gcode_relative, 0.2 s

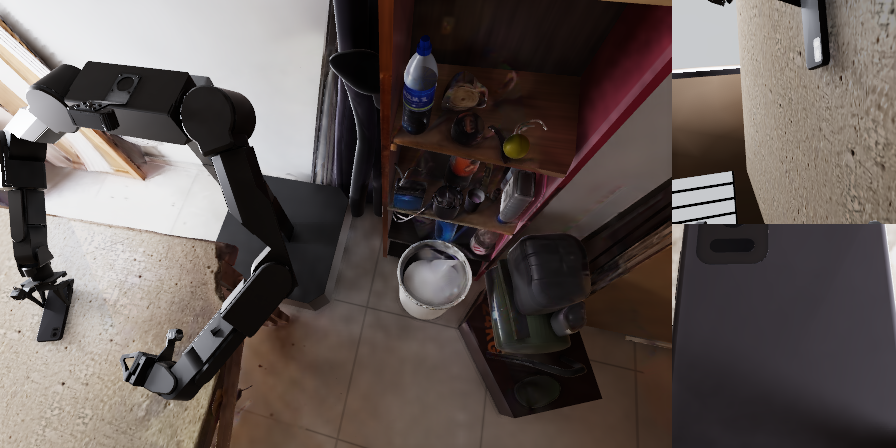R 450 -391 21, 67 21 -71, 30 -95 0, 80. L 529 39 171, -11 -96 -26, 2 26 -96, 49. Camera 431 639 1068, -35 -20 -91, -24 96 -12

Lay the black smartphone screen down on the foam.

T1 G91 G1 X-0.5 Y-0.1 Z-2.9 A0.0 B0.0 C0.0 S60.0
T2 G91 G1 X0.0 Y0.0 Z0.0 A0.0 B0.0 C0.0 S50.5
